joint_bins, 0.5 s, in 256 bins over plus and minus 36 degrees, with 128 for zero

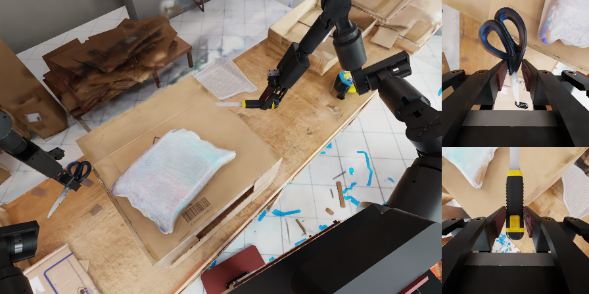R joints -49 45 106 -110 83 125 -7, 467 -264 456, 15 31 -94, 89 -45 0, 34. L joints 20 54 -72 -87 -72 132 -3, 473 417 435, 0 0 -100, -81 -59 0, 27. Camera 28 137 1110, 45 -23 -86, -46 -89 0

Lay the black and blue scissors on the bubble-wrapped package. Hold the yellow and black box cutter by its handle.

138 137 116 123 128 129 133 84 122 131 140 121 116 124 111 63
